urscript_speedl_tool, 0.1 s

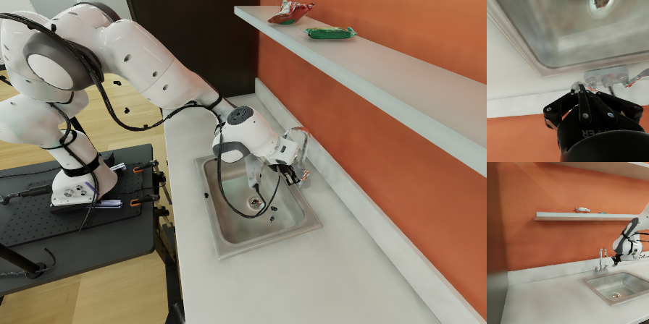R 178 572 506, 56 83 8, -12 -2 99, 0. Camera 778, -1 69 72, 100 1 0

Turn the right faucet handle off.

speedl(in_tool([-0.042, -0.025, 0.029, 0.00, 0.00, 0.00]), a=5)
rq_move(254)
